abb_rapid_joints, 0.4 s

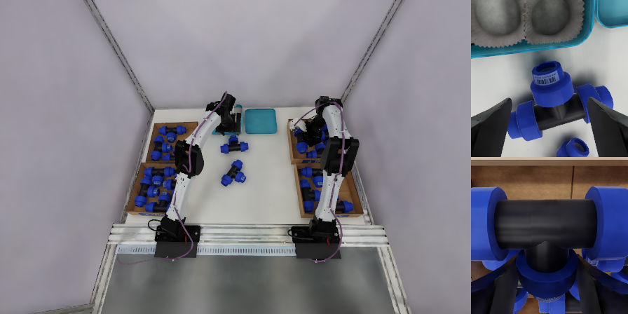R joints -6 134 124 -84 -17 -95, 445 -328 84, -1 31 -95, 100 0 -1, 55. L joints -24 143 139 -62 0 -18, 498 71 85, 37 -17 -91, -12 -98 14, 75. Camera -159 -4 981, 49 5 -87, 1 -100 -5
T_ROB_R: MoveAbsJ [-5.7,133.5,124.0,-83.5,-17.1,-95.3], vmax, fine, tool0;
T_ROB_R: g_MoveTo 54.8;
T_ROB_L: MoveAbsJ [-23.7,143.4,139.3,-62.4,0.2,-18.4], vmax, fine, tool0;
T_ROB_L: g_MoveTo 75.2;

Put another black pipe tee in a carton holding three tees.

T_ROB_R: MoveAbsJ [-4.7,133.8,114.2,-72.2,-15.7,-93.7], vmax, fine, tool0;
T_ROB_R: g_MoveTo 13.9;
T_ROB_L: MoveAbsJ [-25.6,137.8,127.3,-54.5,-7.5,-32.7], vmax, fine, tool0;
T_ROB_L: g_MoveTo 76.0;
